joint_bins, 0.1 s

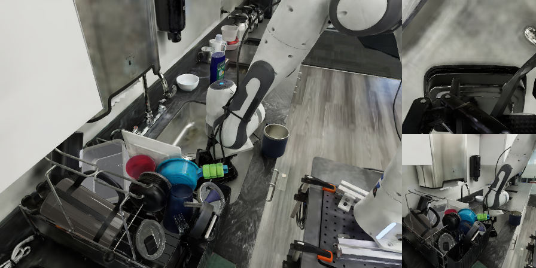R joints -3 32 -3 -131 7 163 32, 516 -60 -15, 0 1 -100, 72 69 1, 88. Camera 308 590 705, 29 -71 -63, -92 -38 0

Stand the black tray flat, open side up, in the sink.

128 129 128 129 128 129 128 255
